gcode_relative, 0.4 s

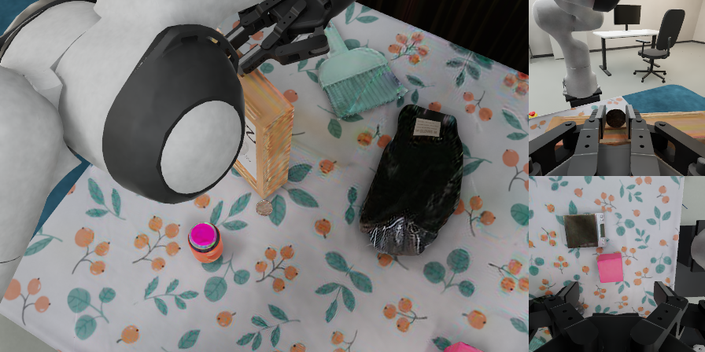R 321 -254 299, -2 3 -100, -100 3 3, 85. L 498 218 244, -88 39 -27, 41 91 0, 23. Camera 171 -4 779, 35 21 -91, 50 -87 -1

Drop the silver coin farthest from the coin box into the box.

T2 G91 G1 X1.9 Y5.7 Z0.8 A0.2 B0.2 C-0.8 S0.2
